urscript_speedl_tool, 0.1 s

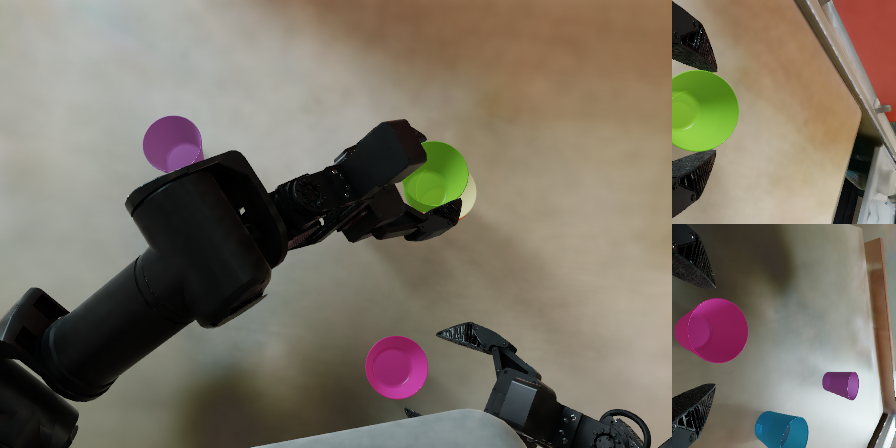R 99 933 3, -72 61 33, 42 0 91, 92. L 122 844 230, 70 62 36, 46 0 -89, 77. Camera 1046, 0 98 19, 100 0 0

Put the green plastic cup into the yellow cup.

speedl(in_tool([-0.012, -0.025, -0.014, 0.00, 0.00, 0.00]), a=5) # right
rq_move(1) # right
speedl(in_tool([-0.064, 0.027, 0.126, -0.04, -0.05, 0.02]), a=5) # left
rq_move(76) # left
